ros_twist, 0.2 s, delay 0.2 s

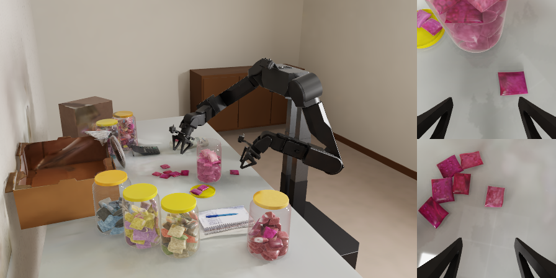R 512 -138 83, 47 17 -87, 34 -94 0, 65. L 264 118 77, 61 -23 -76, -40 -92 -4, 81. Camera 981 1630 809, -32 -88 -34, -94 34 0

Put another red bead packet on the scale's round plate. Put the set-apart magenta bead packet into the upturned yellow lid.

right_twist: {linear: {x: 0.042, y: 0.007, z: -0.062}, angular: {x: 0.02, y: 0.00, z: -0.03}}
right_gripper: {position: 0.067}
left_twist: {linear: {x: 0.025, y: -0.023, z: -0.060}, angular: {x: -0.01, y: 0.02, z: 0.00}}
left_gripper: {position: 0.082}
